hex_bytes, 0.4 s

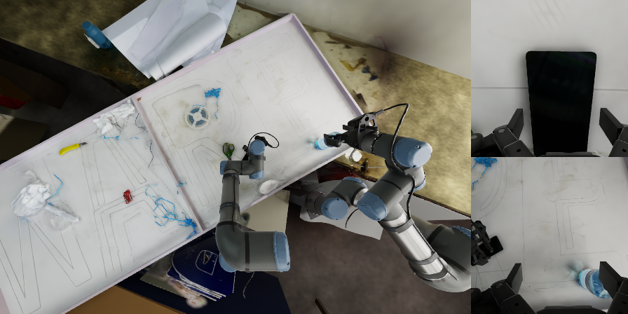R 421 737 190, -21 88 43, 90 0 43, 87. L 102 1139 137, 0 100 0, 83 0 -56, 87. Camera 1149, -1 99 11, 100 1 0

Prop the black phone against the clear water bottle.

8008008008008008000187FB80482E800800800000
